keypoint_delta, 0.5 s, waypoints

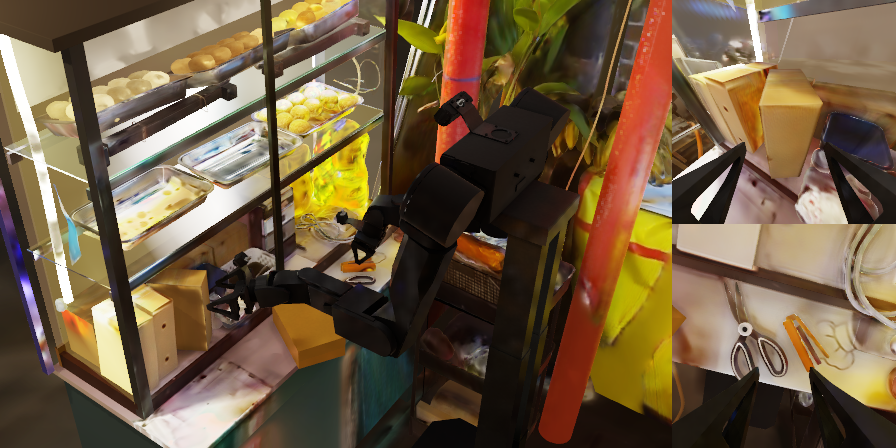R 74 1314 1767, -26 96 10, 38 0 93, 58. L -286 1202 1457, -97 22 9, 10 4 99, 90. Camera 1355, 0 56 83, 100 0 0

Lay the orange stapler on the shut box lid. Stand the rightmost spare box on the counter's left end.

R478491524502501492497500503 L500500500500500504500500495
